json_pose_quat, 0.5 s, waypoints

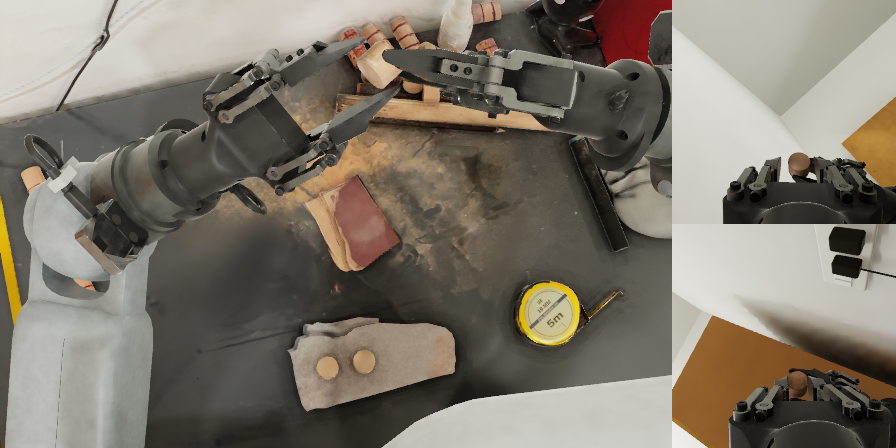R 348 -32 515, 14 91 40, 39 32 -86, 23. L 341 -16 516, 9 -75 65, -69 -52 -51, 39. Camera 111 31 1076, 23 -3 -97, -12 -99 0
{"right": {"position": [0.348, -0.032, 0.515], "rotation": [0.810, -0.546, -0.052, -0.206], "gripper": 0.023}, "left": {"position": [0.341, -0.016, 0.516], "rotation": [0.320, 0.191, -0.369, 0.851], "gripper": 0.039}}

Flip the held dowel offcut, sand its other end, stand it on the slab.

{"right": {"position": [0.349, -0.032, 0.516], "rotation": [0.810, -0.545, -0.051, -0.208], "gripper": 0.010}, "left": {"position": [0.340, -0.018, 0.517], "rotation": [0.323, 0.192, -0.369, 0.850], "gripper": 0.009}}
